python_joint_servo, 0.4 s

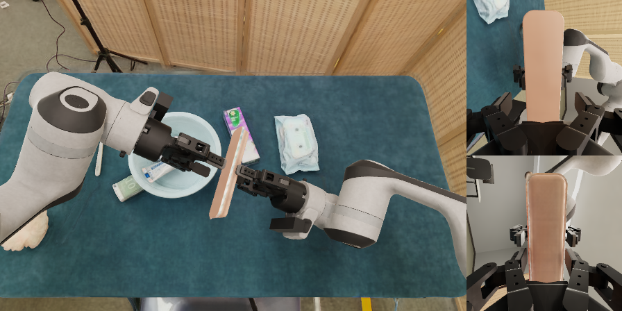R joints 101 -61 -113 -147 73 116 59, 426 -36 267, 20 88 43, -10 -42 90, 48. L joints -43 1 40 -132 -64 98 -3, 429 14 291, -25 -87 -42, -9 -41 91, 80. Camera 234 -28 862, 36 0 -93, 4 -100 1
right.servo_j([1.759, -1.066, -1.977, -2.560, 1.273, 2.032, 1.023])
right.gripper.move(0.048)
left.servo_j([-0.750, 0.016, 0.698, -2.309, -1.113, 1.707, -0.044])
left.gripper.move(0.080)

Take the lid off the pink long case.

right.servo_j([1.755, -1.063, -1.974, -2.563, 1.273, 2.041, 1.026])
right.gripper.move(0.008)
left.servo_j([-0.766, 0.014, 0.683, -2.334, -1.169, 1.770, -0.019])
